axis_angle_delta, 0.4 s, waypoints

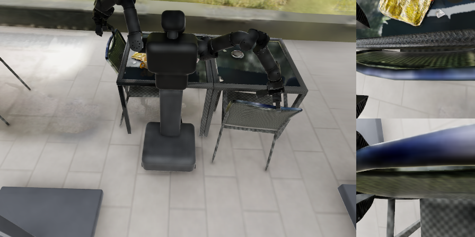R -244 -763 112, -5 -43 -90, 98 -17 2, 55. L 404 541 221, 32 -14 -94, -2 99 -15, 94. Camera -1376 -23 1299, 64 -2 -76, 1 -100 4

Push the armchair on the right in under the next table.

right position: 16.9 -4.3 -0.1; rotation: 0.02 -0.38 0.92 6.5; gripper: 5.3
left position: 0.0 0.0 0.0; rotation: -0.39 -0.73 0.56 0.1; gripper: 9.4
